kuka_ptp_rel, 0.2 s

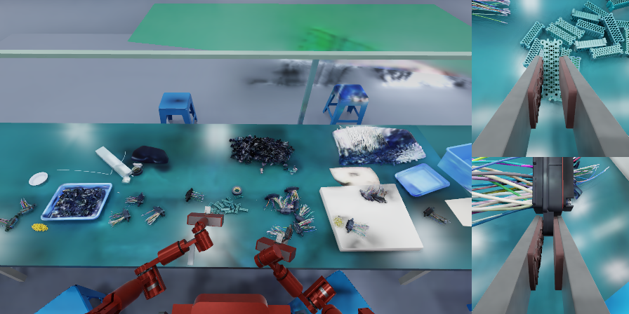R joints 134 -98 -131 -88 -27 116 44, 446 -252 79, 55 -49 -68, -44 -86 27, 7. L joints -125 -97 151 -83 7 83 -59, 586 126 95, 65 -7 -76, -7 -100 3, 12. Camera -60 -13 1259, 67 1 -74, 1 -100 0

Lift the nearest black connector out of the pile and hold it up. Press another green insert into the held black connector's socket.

R: PTP_REL {A1 0.72, A2 -0.44, A3 -5.14, A4 0.58, A5 -1.64, A6 -0.24, A7 -3.36}
R: GRIP(0.0)
L: PTP_REL {A1 0.01, A2 2.62, A3 0.48, A4 -4.74, A5 -2.53, A6 -1.97, A7 4.23}
L: GRIP(0.0)
